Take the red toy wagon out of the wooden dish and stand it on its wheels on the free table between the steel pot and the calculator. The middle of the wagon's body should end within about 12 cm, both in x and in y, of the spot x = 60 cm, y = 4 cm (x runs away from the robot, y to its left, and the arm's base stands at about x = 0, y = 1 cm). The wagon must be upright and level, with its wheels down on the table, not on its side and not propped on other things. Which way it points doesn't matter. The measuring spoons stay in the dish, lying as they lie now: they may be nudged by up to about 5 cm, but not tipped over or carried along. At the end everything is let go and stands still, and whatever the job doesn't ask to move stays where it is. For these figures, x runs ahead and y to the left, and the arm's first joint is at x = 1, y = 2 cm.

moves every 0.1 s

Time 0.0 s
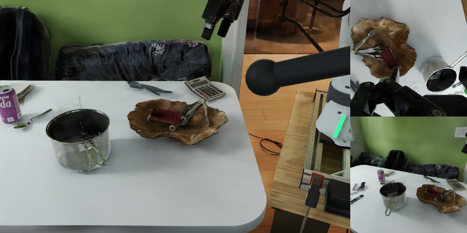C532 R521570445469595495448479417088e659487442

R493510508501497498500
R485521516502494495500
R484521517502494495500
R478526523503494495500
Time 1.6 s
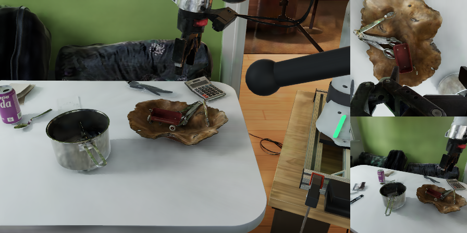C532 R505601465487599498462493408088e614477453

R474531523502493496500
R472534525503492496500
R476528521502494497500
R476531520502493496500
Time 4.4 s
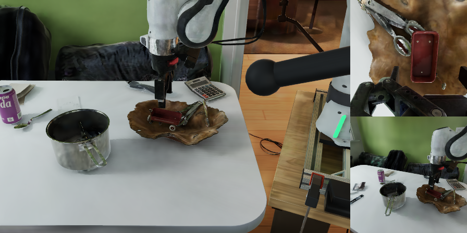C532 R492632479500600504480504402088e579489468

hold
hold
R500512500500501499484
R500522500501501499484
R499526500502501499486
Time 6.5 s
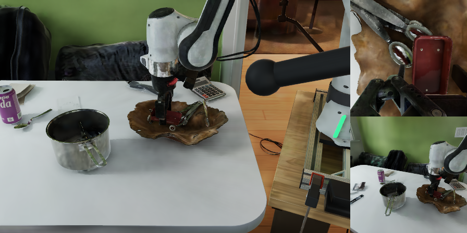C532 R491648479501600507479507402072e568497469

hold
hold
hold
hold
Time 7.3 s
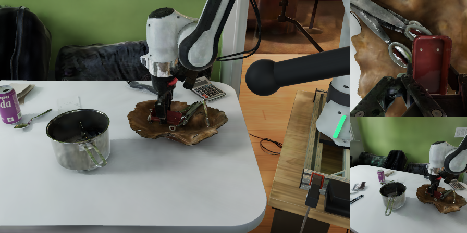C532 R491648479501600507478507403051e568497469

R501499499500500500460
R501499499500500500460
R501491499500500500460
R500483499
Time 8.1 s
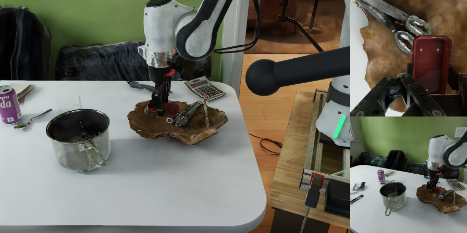C532 R489638480501600508477508403051e573493468

R502450512
R504467507
R507484502498498498490
R507494499498498498490
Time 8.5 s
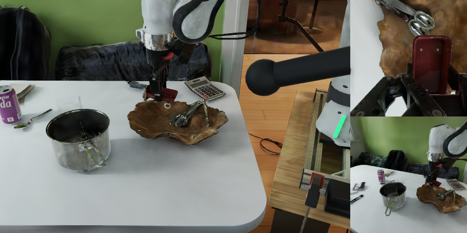C532 R488629483500600509476509403051e579489467

R507497498497498498490
R506496499497498498490
R505496500498498499490
R504495501
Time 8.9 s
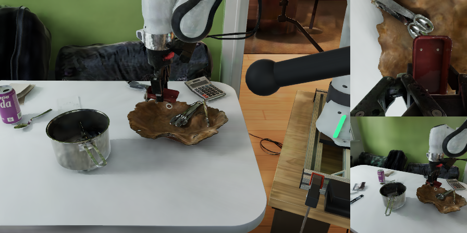C532 R489629483502600507478507403051e579489467

R503495500
R502496499
R502498499
R502499499
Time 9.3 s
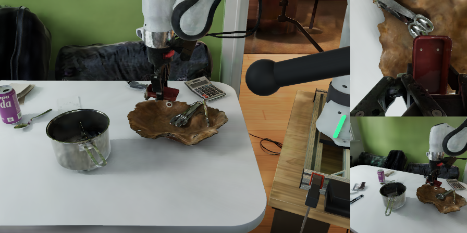C532 R489628483501600507478507403051e580488467

R502501500
hold
hold
hold
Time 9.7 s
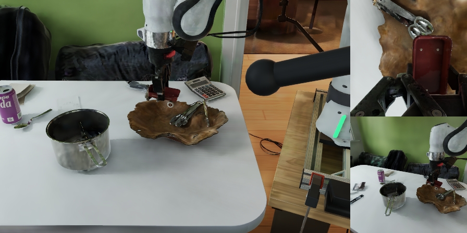C532 R490628482502600507478507403051e580488467

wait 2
R491499514499500499490
R484498526498500498490
R483498527
R476500533498500498490
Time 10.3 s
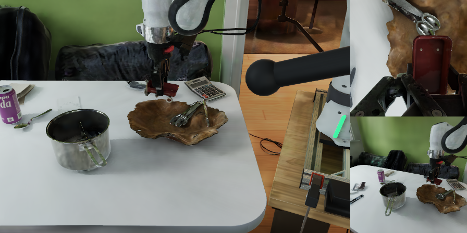C532 R488626488502600506478506403051e580489469

R472504535498500497490
R468506539498499496490
R472508531498499496490
R471511533498499497490
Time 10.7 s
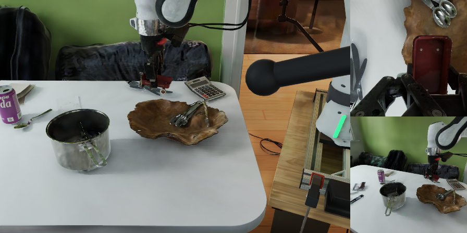C532 R483624498504600504478505403051e576492473

R470513535497500497490
R467514540497500496490
R472513532498500497490
R471519533498499497490
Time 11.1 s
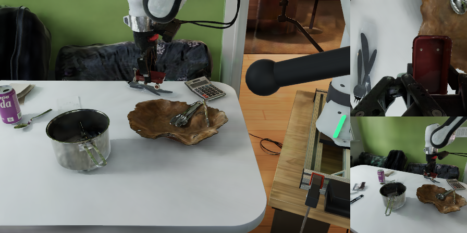C532 R478625508505600502478504403051e571497477

R471524533498499496490
R469528537497499496490
R473525530498500497490
R475534527498500497490
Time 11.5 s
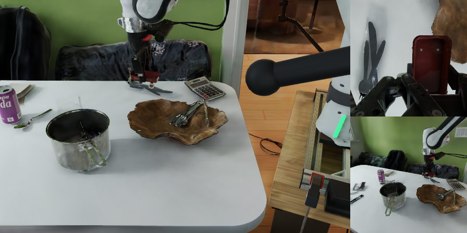C532 R472630517507600501478502402051e566504482

R479540522498500496490
R480543519498499496490
R483536514498499497490
R486534511
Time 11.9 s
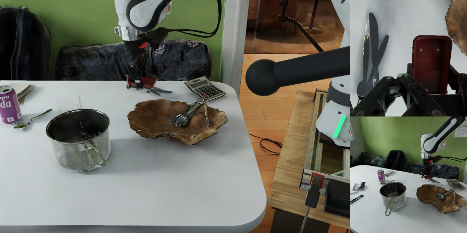C532 R469638521510600499479501402051e561512486

R489530508
R491528507
R492526506
R492524506
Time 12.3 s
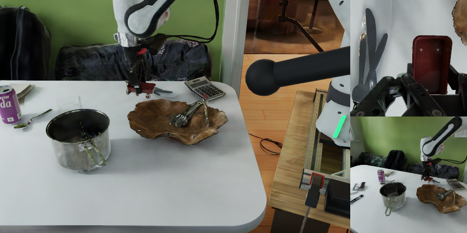C532 R469644521511599498479500402051e558516487

R492522506
R492521506
R492521506
R492521506
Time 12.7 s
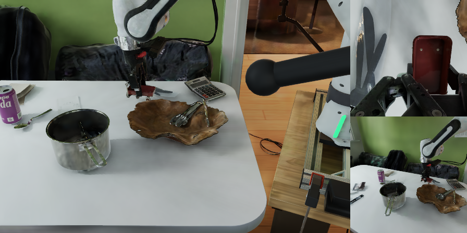C532 R469647522511599497479500402051e557518488

R492521505
R492518505
R492515505
R492513506
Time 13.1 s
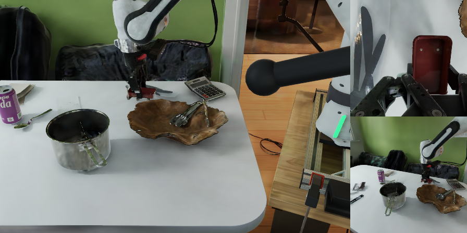C532 R469648522512599497479499402051e557520488

R492512506
R492512506
R492512505
R493512504
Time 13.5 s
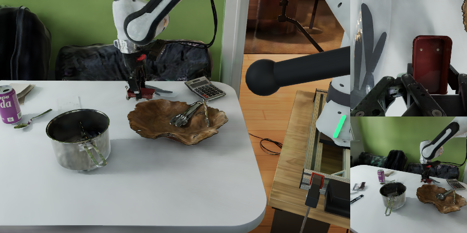C532 R468650522511599497479500402051e556521488

R495509503
R496505501
R498501500
hold
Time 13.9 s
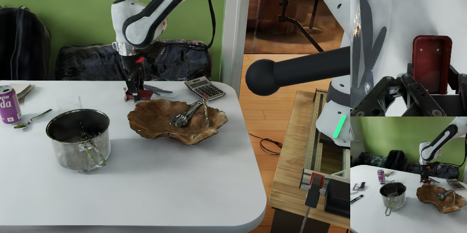C532 R466651523510599498479500402051e555523488

hold
R502500500
R502500500
R502500500
R502500500
R502500500
R502500500
R502500500
R502500500500500499519
R502500500500500499519
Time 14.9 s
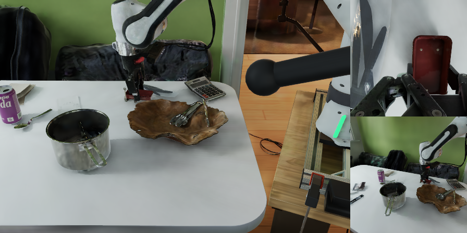C532 R466651523510599498479500402051e555523488

R502500500500500499519
R502499500500500500513
R501498499
R500497499
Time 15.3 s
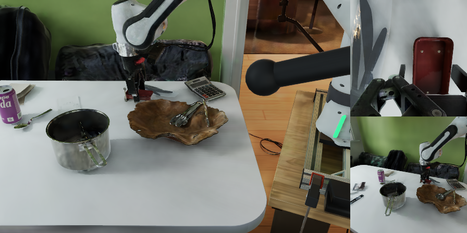C532 R467652523511599498479501402070e555523488

R500497499
R500497499
R500497499
R500497499
R500497499
R500497499
R501486499500500500518
R501476499500500500518
R502459499500500499516
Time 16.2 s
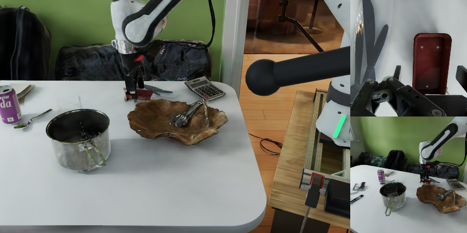C532 R465649524510600499479501402085e556521488

R505445498500500499506
R506436496
R508433495
R509453494
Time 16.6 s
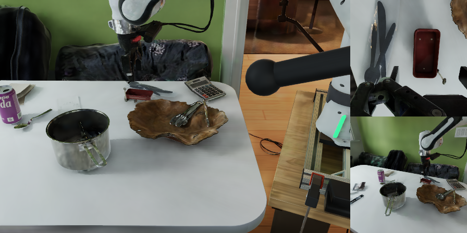C532 R464630524509600501479503402088e559513486

R510475494
R509494494497501498500
R508505495497501498500
R506507495497501498500
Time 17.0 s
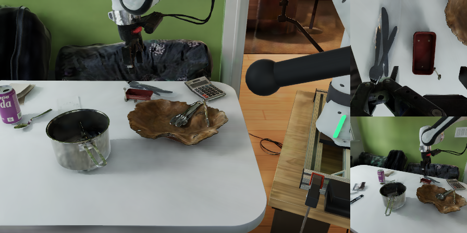C532 R466625524510599501480503402088e562510485

R504505496497501499500
R502503497
R500502499
hold
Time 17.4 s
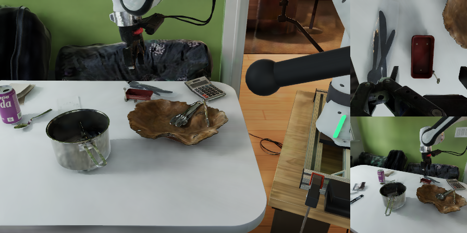C532 R467626523511599499478501402088e562510485

hold
hold
hold
hold
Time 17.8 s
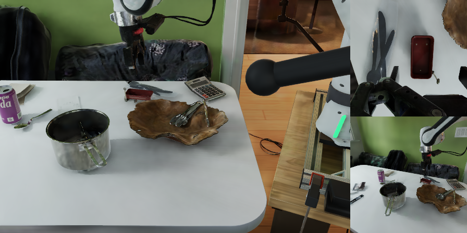C532 R467626523511599498479500402088e562510485

hold
hold
hold
R498499501
R498499501
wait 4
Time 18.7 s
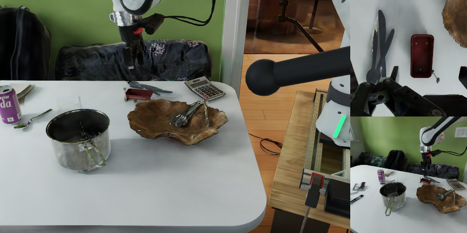C532 R466626523511599498479500402088e562510485

hold
hold
hold
hold
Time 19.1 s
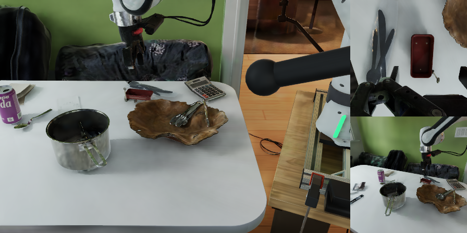C532 R466626523511599498479500402088e562510485

hold
hold
hold
hold
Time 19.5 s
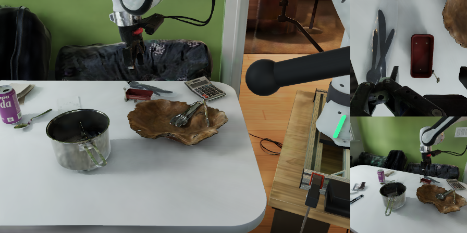C532 R466626523511599498479500402088e562510485

done
